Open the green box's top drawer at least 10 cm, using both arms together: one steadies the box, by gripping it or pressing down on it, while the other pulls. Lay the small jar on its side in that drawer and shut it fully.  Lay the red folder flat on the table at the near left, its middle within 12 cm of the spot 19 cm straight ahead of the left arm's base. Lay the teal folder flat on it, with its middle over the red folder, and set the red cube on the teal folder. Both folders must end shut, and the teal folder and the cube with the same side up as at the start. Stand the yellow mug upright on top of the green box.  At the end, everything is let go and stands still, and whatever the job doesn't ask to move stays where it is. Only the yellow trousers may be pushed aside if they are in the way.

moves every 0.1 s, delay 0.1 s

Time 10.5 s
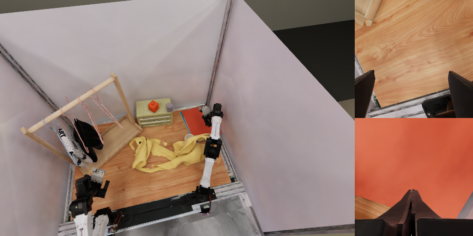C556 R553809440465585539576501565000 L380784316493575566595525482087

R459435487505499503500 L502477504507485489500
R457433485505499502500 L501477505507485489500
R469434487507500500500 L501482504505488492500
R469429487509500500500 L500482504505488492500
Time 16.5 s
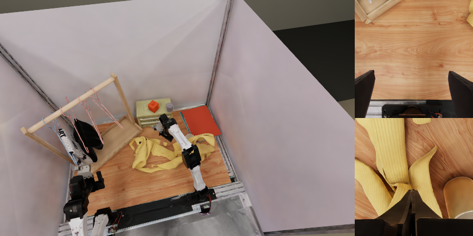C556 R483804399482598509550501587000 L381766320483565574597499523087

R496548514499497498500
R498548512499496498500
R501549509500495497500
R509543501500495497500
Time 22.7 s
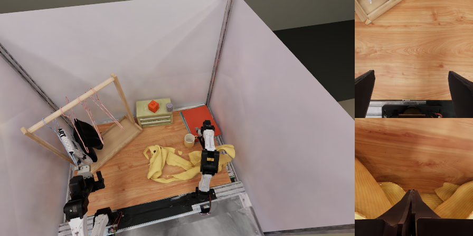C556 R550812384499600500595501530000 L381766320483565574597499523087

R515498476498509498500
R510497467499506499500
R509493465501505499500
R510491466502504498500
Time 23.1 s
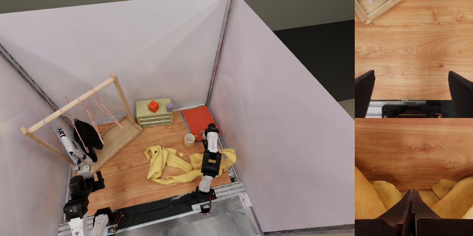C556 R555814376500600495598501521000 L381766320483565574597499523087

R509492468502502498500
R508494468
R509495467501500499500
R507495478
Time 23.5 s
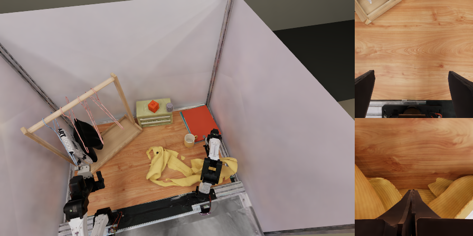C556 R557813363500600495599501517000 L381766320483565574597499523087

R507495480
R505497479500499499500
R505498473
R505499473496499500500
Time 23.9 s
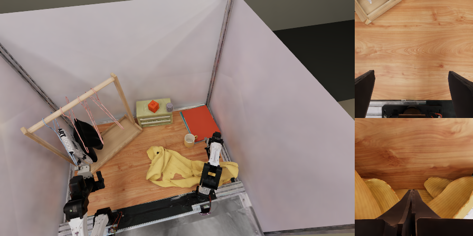C556 R559812360501600501599498515000 L381766320483565574597499523087

R503499474494499500500
R502498478495498500500
R501499477495499500500
R501498475495499500500
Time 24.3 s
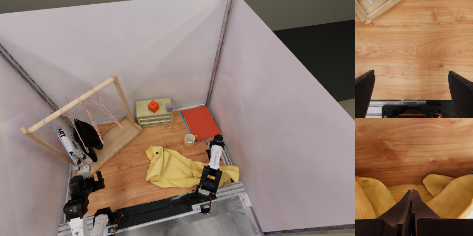C556 R560812357502600501599498516000 L381766320483565574597499523087

R501498475494499501500
R500498476494499501500
R500499477494499501500
R499499480495499501500
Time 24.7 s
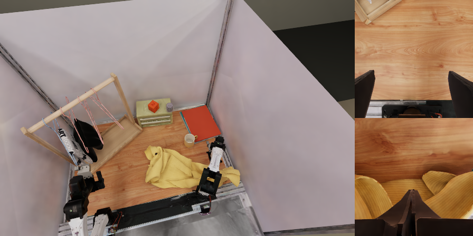C556 R561812354502600500599498515000 L381766320483565574597499523087

R499498483495499501500
R498498485495499501500
R498499487495499501500
R498499488496499501500
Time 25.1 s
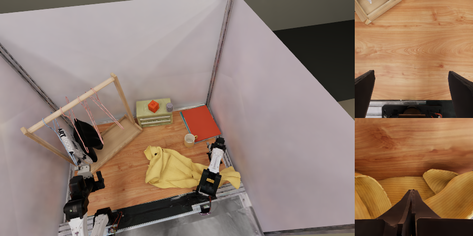C556 R561812352502600499599498515000 L381766320483565574597499523087

R498499488496499501500
R498499489496499501500
R499499491496499500500
R499500495
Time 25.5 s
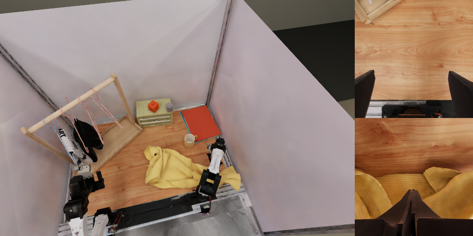C556 R561811350502600497599499516000 L381766320483565574597499523087

R498500497
R498500499
hold
hold
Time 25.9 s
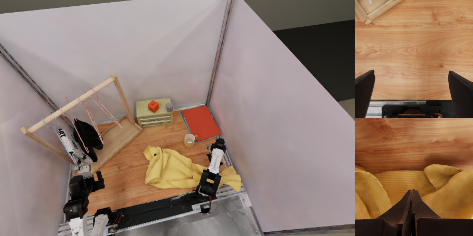C556 R561811349502600495599499516000 L381766320483565574597499523087

hold
hold
R495496515502500501500
R490492528504500501500
R490491530504500501500
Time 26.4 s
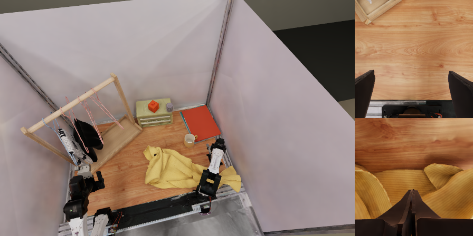C556 R561811349502600494598499517000 L381766320483565574597499523087

R488487540507501501500
R487485545508502501500
R489487540508502501500
R485486543511502502500
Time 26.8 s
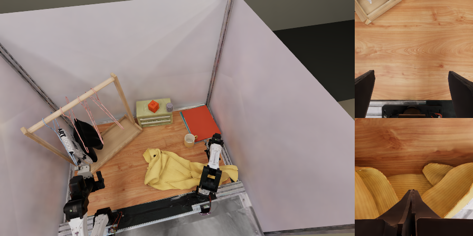C556 R558808357502600495598499519000 L381766320483565574597499523087

R482484542513503503500
R485484538512502502500
R480481541516503503514
R476479544520504503513
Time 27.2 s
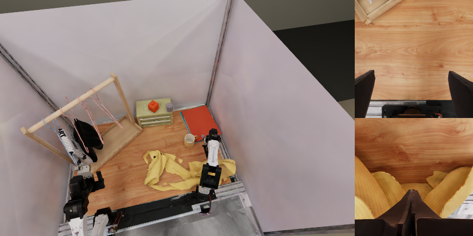C556 R554805364501600500598499518000 L381766320483565574597499523087

R479481543520504502512
R474473547526504503515
R470467551532506503515
R464460556539507504525
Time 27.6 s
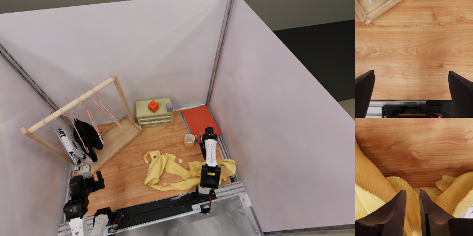C556 R547803367500600505599499516022 L381766320483565574597499523087

R460456559543507505515
R463462557543508505523
R466469554542509505513
R471480549541509504516
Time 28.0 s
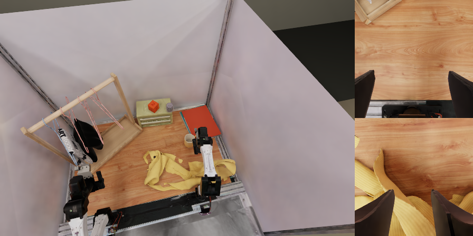C556 R536795375498595533599498512049 L381766320483565574597499523087

R475482549542510504508
R479485548544510503512
R481484549546510504507
R482483548547510504512
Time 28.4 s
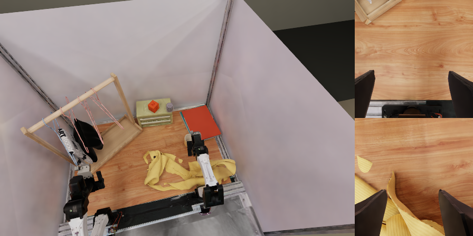C556 R529800376500585553600495507065 L381766320483565574597499523087

R482480548548510505508
R485470546542509505505
R485466545541509506507
R486462544540509507507
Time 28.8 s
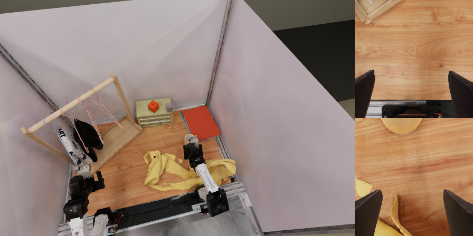C556 R526807380505568573600491501076 L381766320483565574597499523087

R485467538538508507506
R488464534532506508500
R488460533531506508507
R488459532531506509507
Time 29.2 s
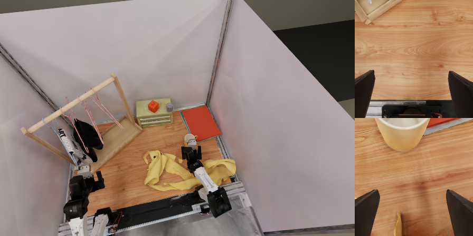C556 R524810382508557582599489498082 L381766320483565574597499523087

R486464528530505508505
R486467525529505508500
R486466525529505509500
R488464524526505509500
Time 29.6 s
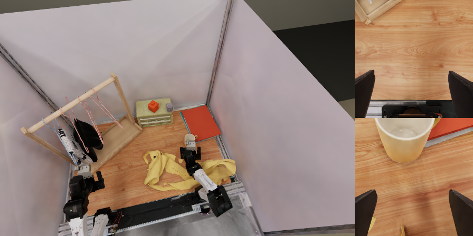C556 R523811384510546588599490494087 L381766320483565574597499523087

R490462523523504509500
R492459522520503509500
R492462520518502508500
R492466517516502508500
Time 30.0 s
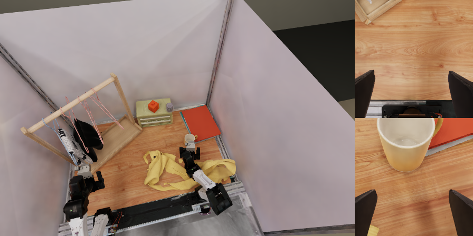C556 R522810386511539591599491492087 L381766320483565574597499523087

R492468516515502507500
R493470515514501507500
R492474513512500506500
R493477511510500506500
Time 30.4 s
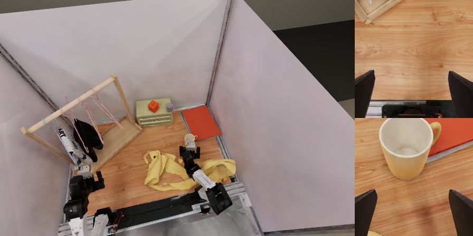C556 R522807388512534593599494490087 L381766320483565574597499523087

R494481509508500504500
R495485507506500503500
R496488505504500502500
R497491504503500502500
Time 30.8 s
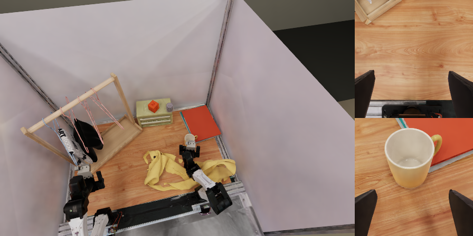C556 R521803389511529595599498489087 L381766320483565574597499523087

R498495502
hold
hold
R500502499
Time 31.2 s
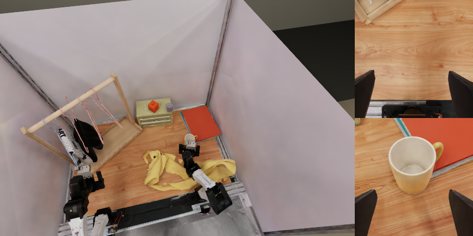C556 R520801390511527596599500489087 L381766320483565574597499523087

R501502499
R501502499
R501502499
R501502499
R500502499
R500502499
R501502499
R500509502502500499500
R500516506506501498500
R500523509509502498500
R501525509512503498500
R500514511515503500500
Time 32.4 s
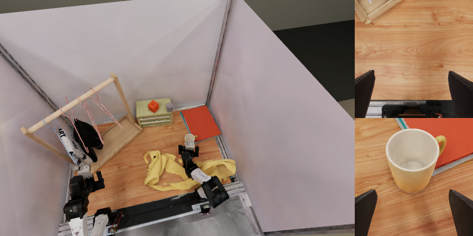C556 R520809392512526596599496488087 L381766320483565574597499523087

R500504514519503502500
R501497517518503503500
R503493518516503503500
R505488521514502504500
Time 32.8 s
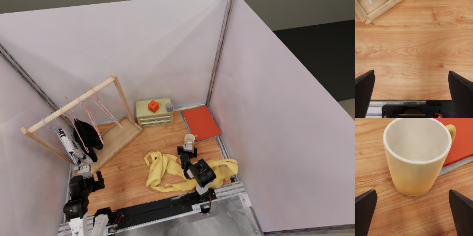C556 R519818396514519597599494487087 L381766320483565574597499523087

R506487524511502504500
R507490525508501503500
R503493522506499502500
R500496518504497501500
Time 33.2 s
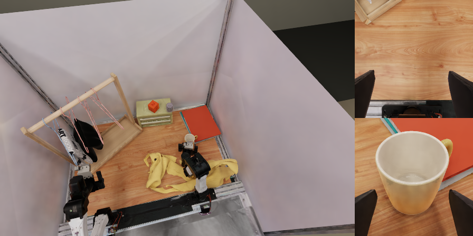C556 R521817402518511598598498482087 L381766320483565574597499523087

R499498511502497500500
R499498510502497500500
R499498510502497500500
R501500511
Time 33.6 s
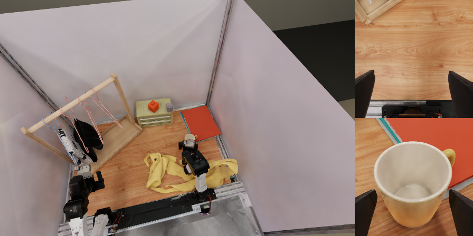C556 R521817406517510598598499483087 L381766320483565574597499523087

R501501511
R501500510
R500499508
R500498506
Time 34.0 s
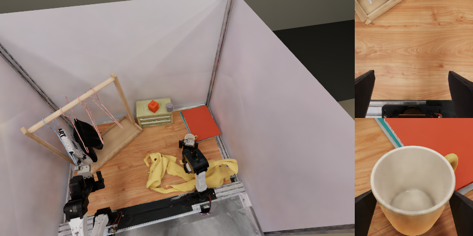C556 R522818409517510598599499483087 L381766320483565574597499523087

R500498504
R500498503
R500498502
R500498502
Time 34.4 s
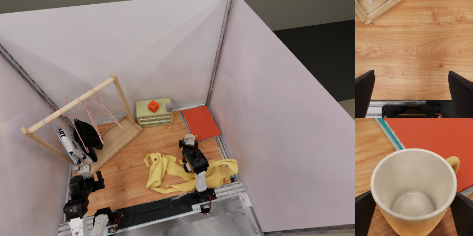C556 R521818410517510598599499483087 L381766320483565574597499523087

hold
hold
hold
hold
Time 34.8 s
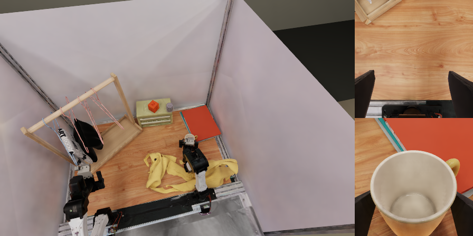C556 R522817410515509598599499485087 L381766320483565574597499523087

hold
hold
hold
R500501500500501500460
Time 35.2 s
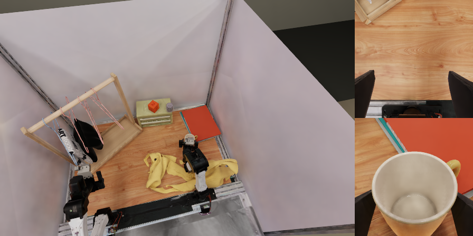C556 R521817410515508598599499485087 L381766320483565574597499523087

R500501499500501500460
R500501500500500500460
R500501500499500500460
R500501500499500500460
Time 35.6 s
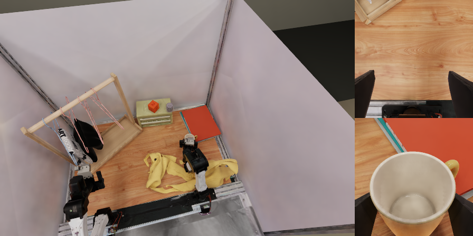C556 R522817410515508598599499485080 L381766320483565574597499523087

R498487500
R498472500
R490453502500496500490
R483435505502493502490
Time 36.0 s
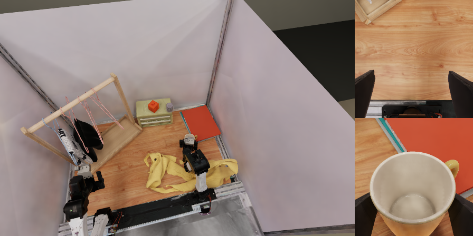C556 R522816410515512598599497485080 L381766320483565574597499523087

R472421510505490503490
R464418511505487503490
R454429510503484502490
R448440509501482501490
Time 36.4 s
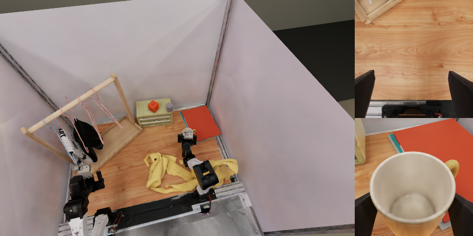C556 R516796413508510599600499492080 L381766320483565574597499523087

R447454509501482501490
R449461508502483501490
R451461508504484502490
R464467507505489503490
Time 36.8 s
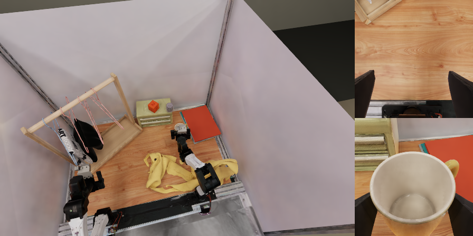C556 R501786416491514599600498509080 L381766320483565574597499523087

R462466508506489503490
R460463508507488504490
R453458511508487504490
R460457508509489505490
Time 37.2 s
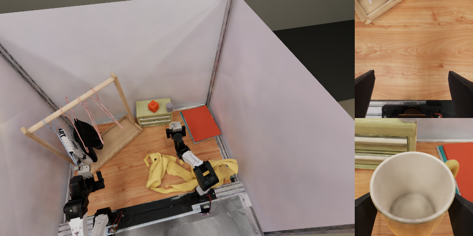C556 R491785418482517597598498519080 L381766320483565574597499523087

R459455508509488505490
R458455508509488505490
R453453511509486505490
R461456507509489506490
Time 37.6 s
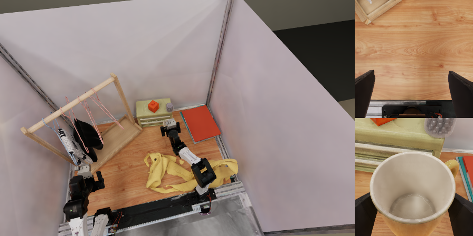C556 R479780422470517594595498530080 L381766320483565574597499523087

R459456505509488506490
R458454505508488506490
R454451509509487506490
R460453506509488506490
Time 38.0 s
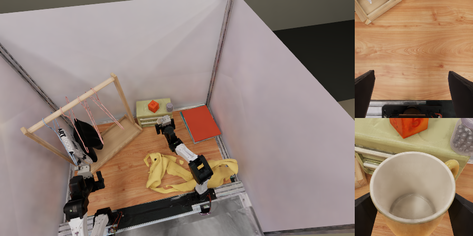C556 R470777424462517591592499539080 L381766320483565574597499523087

R465455503509489506490
R470458501508490506490
R471457502508491506490
R473457502509492506490
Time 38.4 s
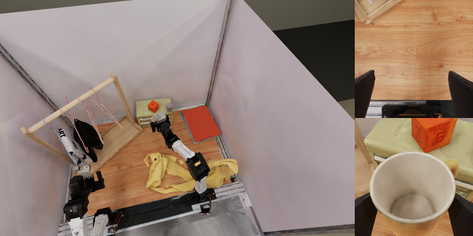C556 R461774426454517587588500547080 L381766320483565574597499523087

R476457500509493506490
R479458500510494506490
R482459500509495506490
R483458500510495507490
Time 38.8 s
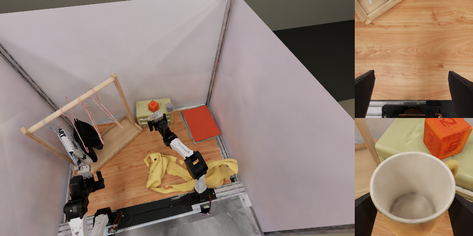C556 R456773427449518584586500552080 L381766320483565574597499523087

R483458500510495507490
R483457499510495507490
R485457499510496507490
R488457498510497507490
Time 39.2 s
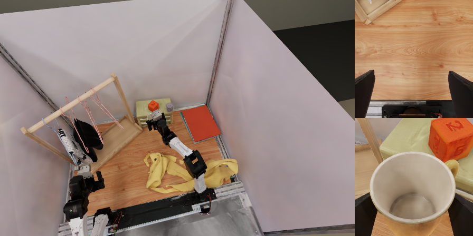C556 R453773428447518583584501554080 L381766320483565574597499523087

R490458498510497507490
R491459498510498507490
R491459498510498507490
R492459498510498507490
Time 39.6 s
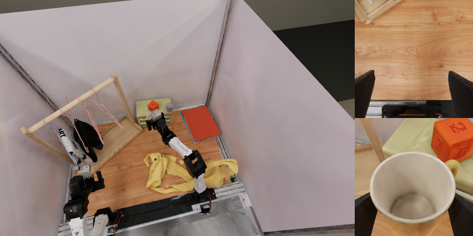C556 R452772428446518582584501555080 L381766320483565574597499523087

R493461499510498507490
R495468499509499506490
R498475499507499505490
R501481499505500504490
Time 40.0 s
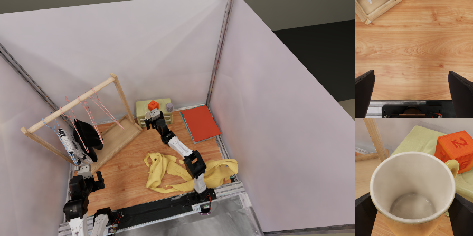C556 R450766428444511582583501556080 L381766320483565574597499523087

R502485499503500503490
R502489499
R502491498
R502492498
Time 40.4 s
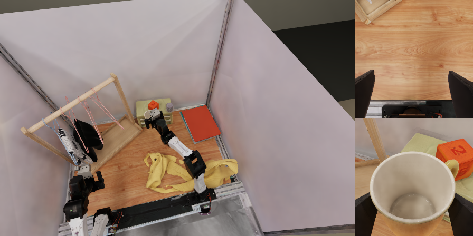C556 R450764428444509582583501556080 L381766320483565574597499523087

R502493498
R502496499
hold
R500503501
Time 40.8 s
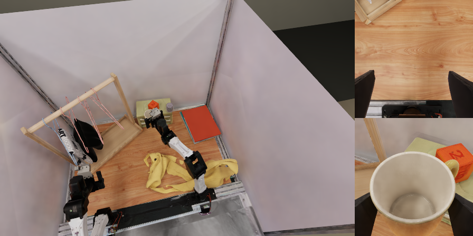C556 R450762427444507582583501556080 L381766320483565574597499523087

R500504501
R500505501
R500504501
R500504501
R500504501
R500504501
R500504501
R490505511499502499490
R480507521500503499490
R470510530500504499490
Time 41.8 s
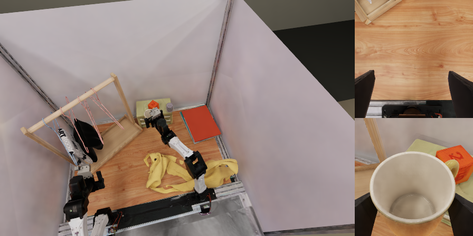C556 R449759428444505582583501556080 L381766320483565574597499523087

R465523533498505498490
R466535533495506496490
R469538532495506495490
R476535529495506495490
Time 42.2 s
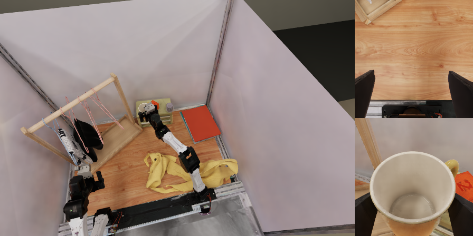C556 R439757438445501584584501555080 L381766320483565574597499523087

R481532527495505496490
R485531524495504496490
R486531523496503496490
R487534523496503496490
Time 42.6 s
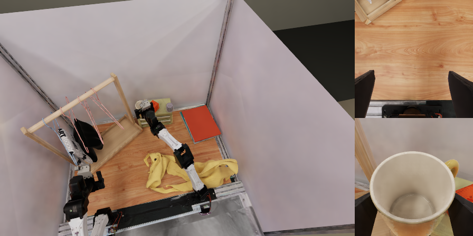C556 R432760446447501585585501552080 L381766320483565574597499523087

R488537523495502495490
R489539523495502495490
R491540522494502495490
R495536517494502495490
